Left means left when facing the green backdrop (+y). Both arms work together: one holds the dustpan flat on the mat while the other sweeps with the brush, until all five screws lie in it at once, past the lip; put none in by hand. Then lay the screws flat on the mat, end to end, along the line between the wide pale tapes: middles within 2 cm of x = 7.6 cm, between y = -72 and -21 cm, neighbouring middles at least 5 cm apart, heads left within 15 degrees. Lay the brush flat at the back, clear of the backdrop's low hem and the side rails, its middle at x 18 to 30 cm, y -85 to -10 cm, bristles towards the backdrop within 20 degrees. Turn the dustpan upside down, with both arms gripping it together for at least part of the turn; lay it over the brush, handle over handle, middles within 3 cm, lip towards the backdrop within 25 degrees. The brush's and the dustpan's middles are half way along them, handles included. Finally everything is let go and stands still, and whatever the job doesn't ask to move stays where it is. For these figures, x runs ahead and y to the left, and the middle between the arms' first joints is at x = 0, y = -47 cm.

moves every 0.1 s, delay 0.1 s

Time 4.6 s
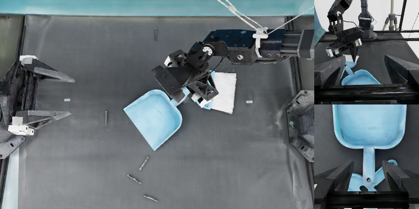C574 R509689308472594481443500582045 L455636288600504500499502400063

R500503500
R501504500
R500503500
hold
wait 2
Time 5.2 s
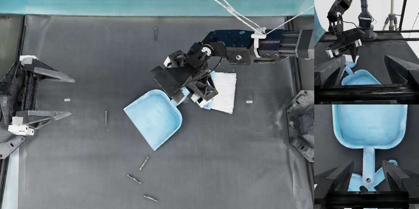C574 R509690308473594480443500582045 L455636288600504500499502400063

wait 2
R502511502500501500494
R503521504500501500494
R504520503
R505521501
R505521500
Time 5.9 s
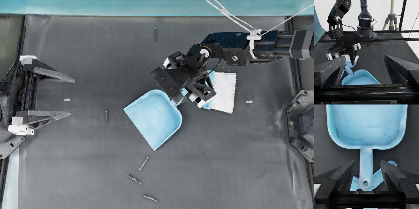C574 R508694310472594481443499582039 L455636288600504499499502400063

R506521499
R506518500499502499500
R506516500
R506514499
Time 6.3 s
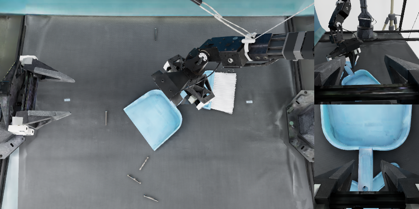C574 R508700310472594481443499582039 L455636288600504499499502400063

R505512499
R506512498
R506512498
R506511498
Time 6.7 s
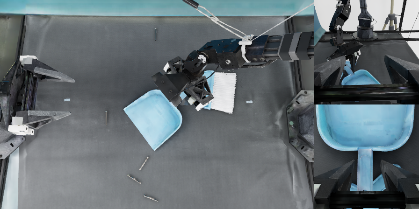C574 R508703310471594481443499582039 L455636288600504499499502400063

R505508498
R505505498
R505504498
R505504498
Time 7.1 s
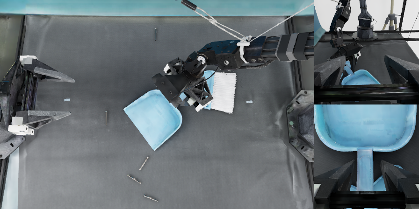C574 R508704310471594481444499583039 L455636288600504499499502400063

R506504498
R504502499
R502501500
hold
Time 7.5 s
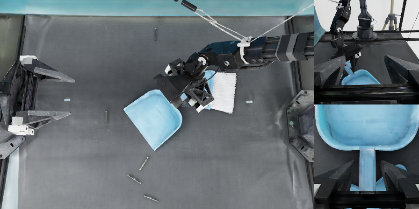C574 R509705310472594481444500583039 L455636288600504499499502400063

hold
hold
R501500500500500500461
R501500500500500500461
R500500499500500500476
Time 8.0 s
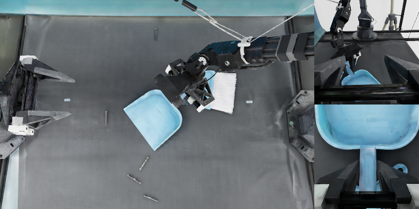C574 R510705310472594481444501583024 L455636288600504499499502400063

R500499499500500500478
R500499500500500500478
R500499500500500500478
R499488500
R499476500
R502466488501507500490
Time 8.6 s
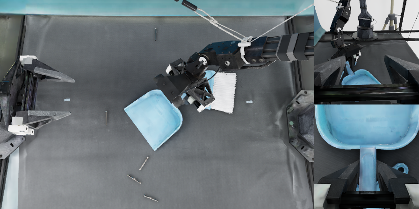C574 R511704309474595480444503583023 L455636288600504499499502400063

R504460477502513500490
R510471456502518499490 L510500503501499504481
R517485441502519498490 L520500506502498509481
R519492436502520498490 L537500512504497515490
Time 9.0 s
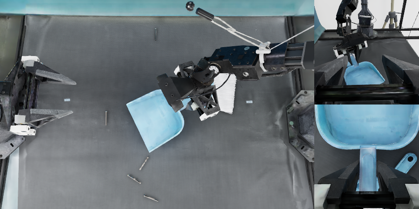C574 R514695300473595486463503593023 L456637288600508500499502400050

R520494436502521498490 L548500518506495518500
R520495438502521498490 L557509525507495522500
R520495437503520498490 L562513528507495524500
R520495437503520498490 L562521531506497525500
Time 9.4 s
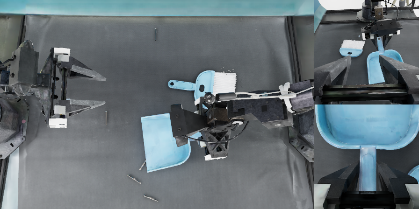C574 R522694278476597495495503600023 L473642293594533505502508400045

R521495438503520498490 L560525532505498525500
R521495438503519498490 L556532532502498524500
R518494438503520499490 L552535530500500522500
R514495440502515500490 L548540529499502521500
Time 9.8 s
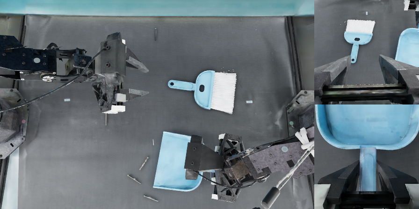C574 R531693256481598505526500597023 L493656303578562509500515401045

R513498443502510500490 L544543529498503520500
R507506461501504500490 L538546526496504519500
R502513477 L535547525495505518500
R497510490 L528541522495505514500
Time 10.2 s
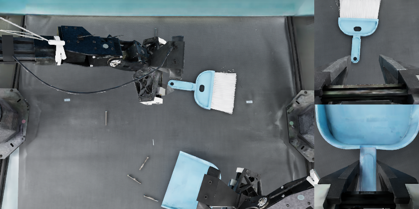C574 R537694239484598509538498593023 L507677311557582503490510401045

R495503495 L522535520495505511500
R496500496 L516522515496504507500
R496500496 L512511512497502504500
R496500496 L509496509
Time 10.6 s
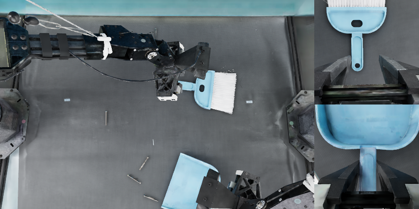C574 R537696239484598509539498592023 L512695315542591495483502401045

R496499496 L508488506
R496499497 L506483505500500496500
R498499498 L505482506500500496500
R499500498 L505481506501500496500
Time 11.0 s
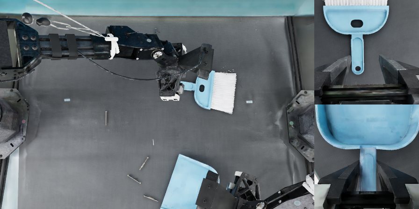C574 R536696238483598509538498593023 L513698315540591493483500402045

L505482506501500496500
L504483505501500496500
L504485503501500497500
L503486501
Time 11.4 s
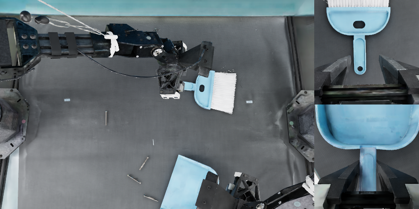C574 R536696238482598509538498593023 L514696317541591493482500402045

L502491501
L500495501
hold
hold
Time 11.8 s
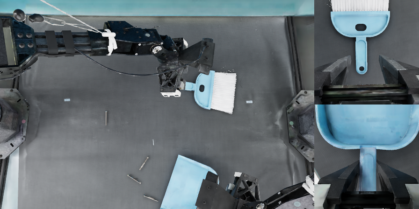C574 R536696238482598509538498593023 L514693317543590493482501402045

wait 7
L504512502500500500494
L508521504500500500493
L507521504
L503527503
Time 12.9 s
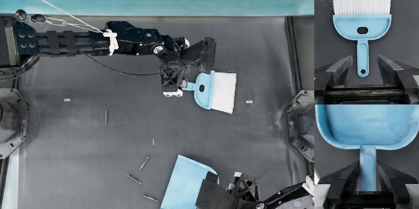C574 R536696238482598509538498593023 L516695318544590494483502402038

L502528503
L501529502
L501527502
L500524501
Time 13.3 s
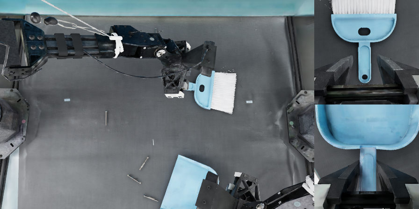C574 R536696238482598509538498593023 L517700318544590494483502402038

L500522501
L499520500
L498520500
L498520501
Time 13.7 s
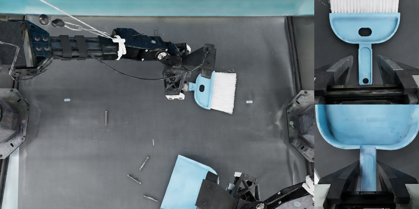C574 R536696238482598509538498593023 L518703319545589494483502401038

L497521500
L496519499
L496516499
L495515499
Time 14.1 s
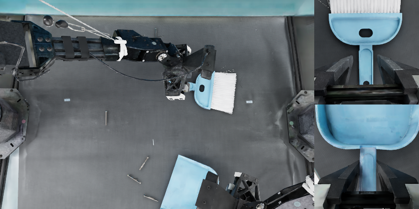C574 R536696238482598509538498593023 L519705319545589494483502402038

L496514499
L495515499
L495515500
L496511499
L497507500
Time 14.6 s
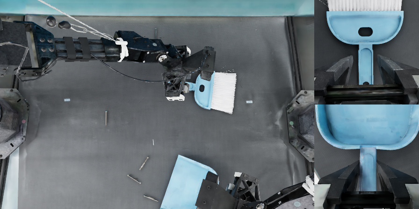C574 R536696238482598509538498593023 L518707319544590494483502402038

L497504501
L498503500
hold
hold
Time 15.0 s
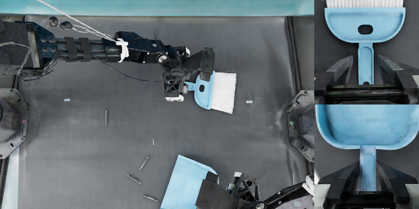C574 R536696238482598509538498593023 L517708319543590494483501402038

hold
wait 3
L500500500500500500462
L500500500500500500462
L500500500500500500476
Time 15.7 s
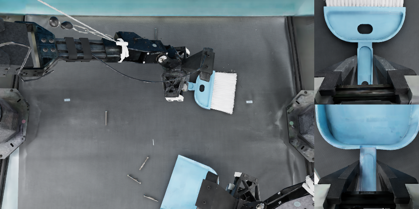C574 R536696238482598509538498593023 L517708319543590494483501402024

L500500500500500500477
L500500500500500500477
L499487499
L498474498
L483462490
L471454482501500499490
L457461473502502502490
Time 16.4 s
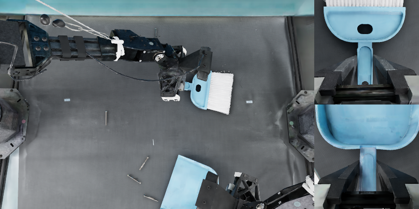C574 R536696238482598509538498593023 L512704317540591493483501401024

L449472467502504505490
L443481462503505507490
L441483462503505508490
L440486463503505509490
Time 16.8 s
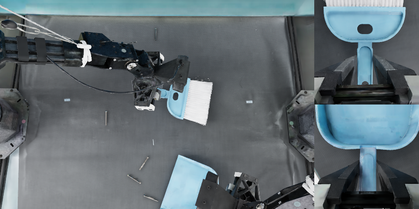C574 R536696238482598509538498593023 L494696308533594494480501402024

L440487464503505509490
L440489465503504509490
L440489465503505509490
L439490465503505510490
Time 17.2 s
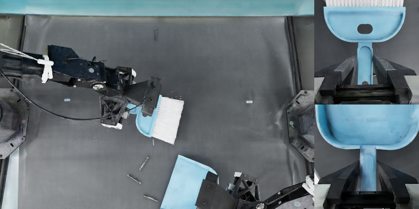C574 R536696238482598509538498593023 L472692296522597496475502403024

L438492465503505510490
L438493465503505510490
L438494466503505511490
L441494469503505510490
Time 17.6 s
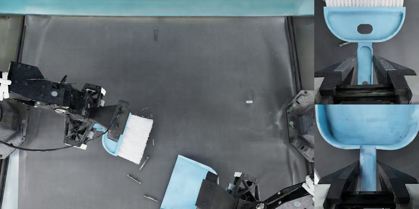C574 R536696238482598509538498593023 L447689282509600498469501405024

L444495471503504510490
L455497477502503507490
L464498483502502504490
L479500491
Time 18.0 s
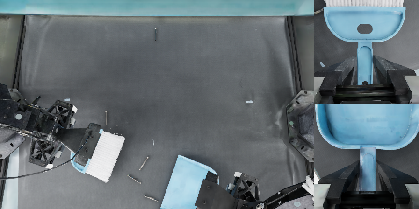C574 R536696238482598509538498593023 L431687273502600499466500406024

L490502496
L496503500
L498502501
L498503500
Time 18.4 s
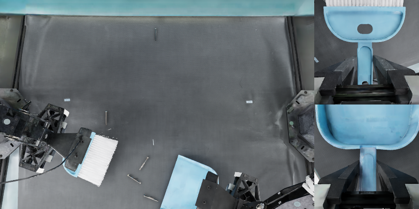C574 R536696238482598509538498593023 L429686272502600500466500406024

L498503500
L498503500
L498503500
hold
hold
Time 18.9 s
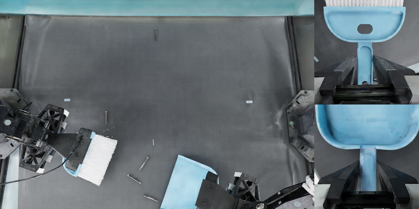C574 R536696238482598509538498593023 L428687272501600500466501406024

hold
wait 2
R499503498 L504502498
R499507497499500501490 L508504495501499501490
R499508497 L511504494
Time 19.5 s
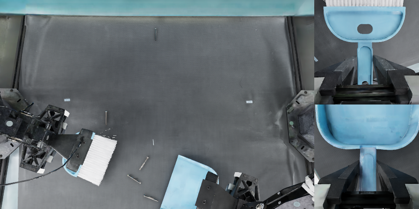C574 R536696238482598509538499593023 L428688272499600501466501406024

R499507497 L512501494
R502508499 L512500495
R502508499 L513499494500500499490
R502508500 L512500494
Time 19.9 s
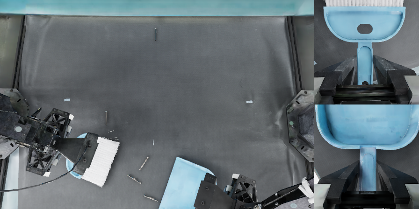C574 R535698236481598508538500592023 L430690271498600502467501406024

R503509500 L512500494
R503508500 L511499495500499499490
R504506501 L508498496
R504504501 L507497497
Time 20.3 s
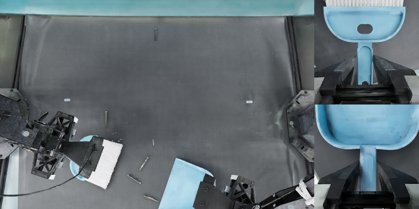C574 R534700236481598508538500592023 L432691270497600503467502406024

R504504502 L506496498
R504504501 L506496499
R504504501 L505496499
R504503502 L504497499
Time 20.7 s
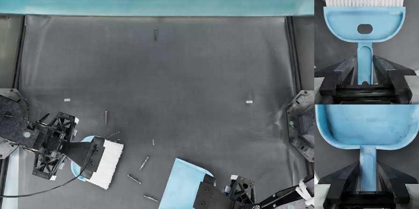C574 R534700236481598508538500593023 L433691269497600503467502406024

R503503501 L502498500
R502502501 L502499500
R502501501
hold
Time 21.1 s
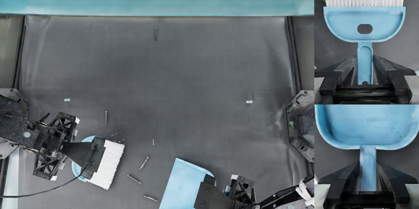C574 R535701236481598508537500593023 L434690269498600503467502406024

hold
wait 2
R500501500 L504503499
R500502500 L508506497
R500503500 L512510496
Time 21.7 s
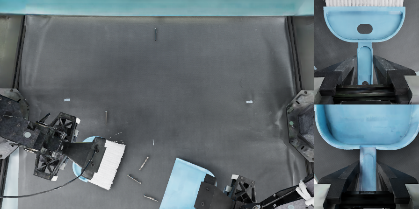C574 R535701236481598508537500593023 L435690269498600502467502406024

R500502500 L513512496
L522509492
R499501500 L529506490
L543504485
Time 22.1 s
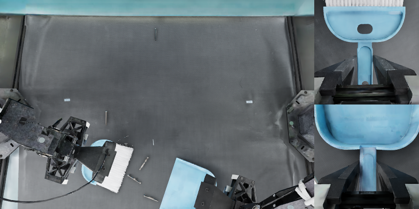C574 R535702236481598508537500593023 L441693266498600502467502406024

R499501500 L553504481
L562503478
R499501500 L566503477
L561502479
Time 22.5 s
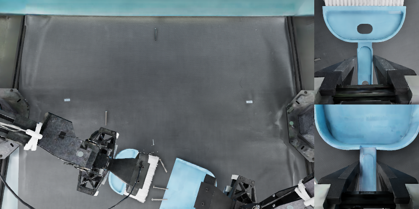C574 R535702236481598508537500593023 L463695258498600503467502406024

R499501500 L554501481
L543499485
R497499502 L533499488
R497499501 L518497493
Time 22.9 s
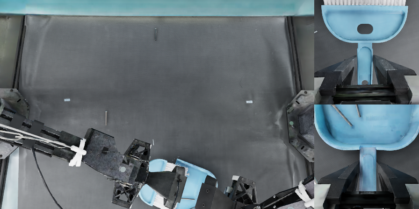C574 R536703236482598508537499593023 L478696253498600503467502406024

R497499501 L508497497
R498499501 L497490500499500497490
L490484503498500496490
L478481507497500492490
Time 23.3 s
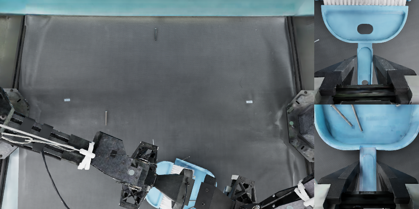C574 R535702237481598508538499593023 L480695253499600503467502406024

R500499498 L469480511497500490490
R501499497 L462486513496500488490
R501499498 L459492514496500488490
R501499498 L463496512497500490490
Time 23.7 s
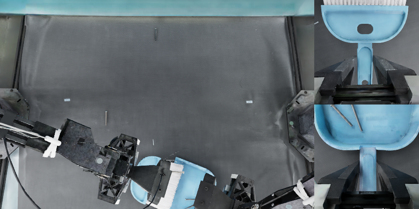C574 R535702237481598508538499593023 L470692256509600499467502406024

L469497511497500492490
L481498507498500495490
L490497504
L495498502
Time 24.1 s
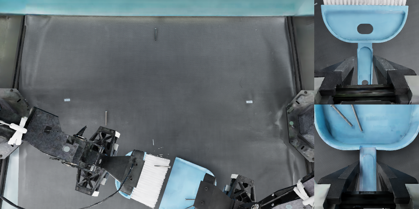C574 R535702237481598508538499593023 L462691259517598496467502406024

L497498501
L497498501
L497498501
L497498501
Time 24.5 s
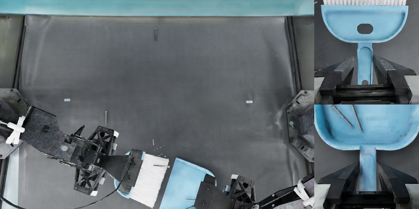C574 R535702237481598508537499593023 L462691259518598496467502406024

L499500500
hold
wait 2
R500502500500500502490 L494501506500498501490
R500505500 L490500512501495502490
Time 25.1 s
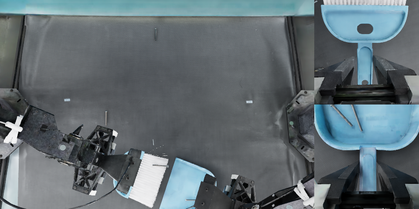C574 R535702236481598508538500593023 L461691259518598496467502406024

R502507501501500503490 L482500522501491505490
R503509503502500503490 L476501531501488506490
R504508503502499501514 L470502537501486508490
R503506503501499500512 L468502538500486508490
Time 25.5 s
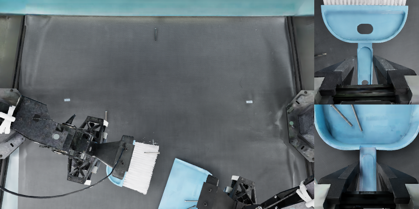C574 R535703236477597508538502592023 L455691267513599498476501403024

R503505504501500499510 L466502538500486509490
R503505504 L466502538501485509490
R503506505 L465503538501485509490
R503505504 L466503538501486509490
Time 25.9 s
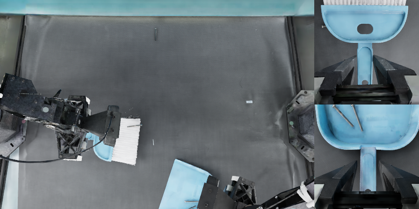C574 R535703236476597508538502593033 L442691282503600500495500400024

R502504504503500504500 L467503536501486509490
R500503503505501509500 L469504533501488509490
R500501501507500515500 L487495521499493517490
R500501501508499519500 L505485511498497525490
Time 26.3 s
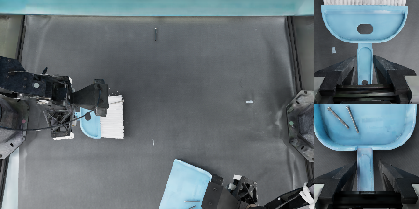C574 R535704237470595512540501591033 L434691292494600501510501400024

R499500500508497517500 L518479504497500529490
R499500500507496513500 L521477504497500529490
R499501502505498507500 L517482503497500524490
R499501502503499503500 L513486503497500519490
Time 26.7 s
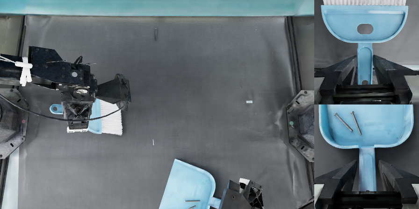C574 R534704236452586518539503592033 L438684294464593498510502401024

R500501503 L508493502498500511490
R501501503 L504497502499499506490
R501501503 L492497500500499502490
R501501502 L481496499500500500490
